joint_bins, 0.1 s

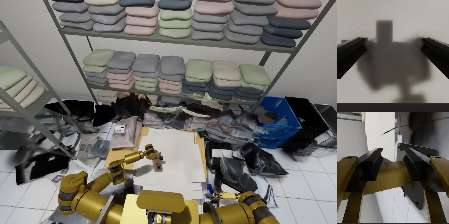R joints -119 61 127 -54 94 106 -53, 189 -365 18, 2 92 -40, 5 -40 -92, 35. L joints 39 97 -28 -49 -45 72 21, 433 50 16, 4 -26 -97, -99 -12 -1, 88. Camera -92 -16 1418, 65 3 -76, 7 -100 3

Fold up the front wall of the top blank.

127 133 128 119 128 125 132 96 128 128 128 128 128 128 128 232
